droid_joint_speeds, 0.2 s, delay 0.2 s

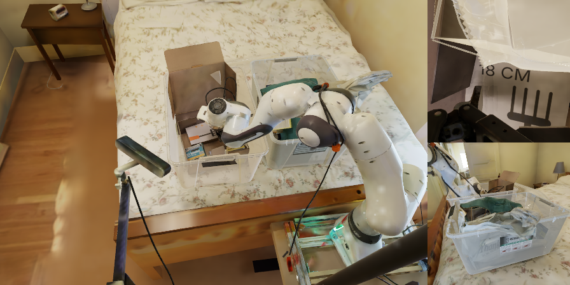R joints 42 49 1 -92 -35 150 -35, 564 483 -32, 37 -4 -93, -89 -30 -34, 88. Camera -293 587 1103, 57 -6 -82, -10 -99 0

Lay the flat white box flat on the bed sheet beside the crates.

[0.02, 0.00, -0.05, 0.04, -0.11, 0.10, -0.06, 0.00]
